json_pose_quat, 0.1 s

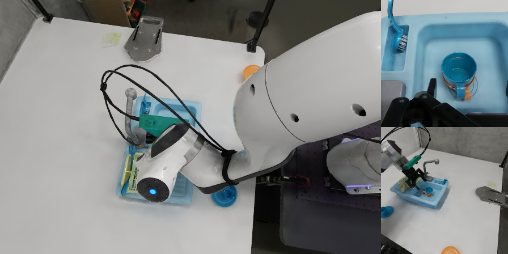R 613 -28 141, 7 -62 -78, -100 -4 -6, 88. Camera 513 174 829, 5 -31 -95, -99 -15 0
{"arm": {"position": [0.613, -0.028, 0.141], "rotation": [0.206, 0.674, -0.662, 0.256], "gripper": 0.088}}

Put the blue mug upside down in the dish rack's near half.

{"arm": {"position": [0.622, -0.025, 0.135], "rotation": [0.226, 0.689, -0.638, 0.259]}}
